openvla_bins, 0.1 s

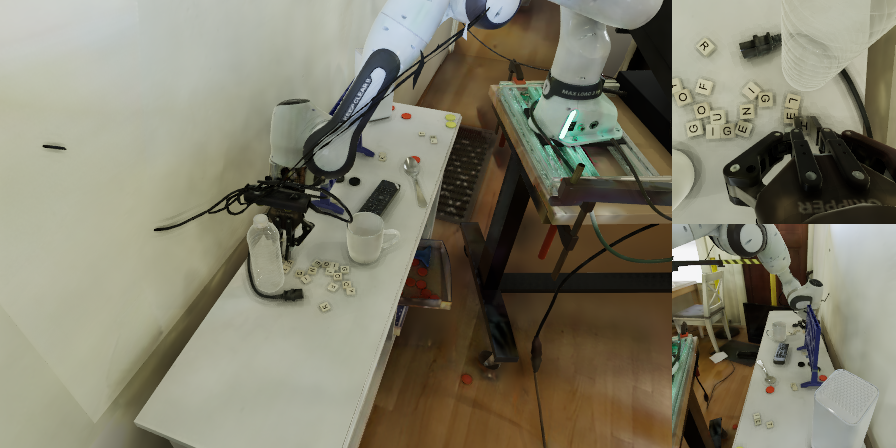R -121 68 1099, -9 92 38, -96 -18 20, 17. Camera 825, -1 -72 -69

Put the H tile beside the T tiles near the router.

130 113 115 127 126 126 0
